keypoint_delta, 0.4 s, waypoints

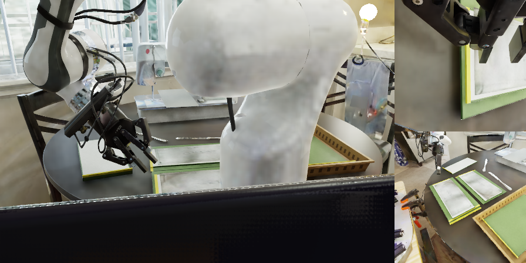R -114 355 763, 68 68 -26, 72 -69 10, 26. Camera 433, 0 34 94, 100 0 0

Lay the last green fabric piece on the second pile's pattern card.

R624449548459515480462511441
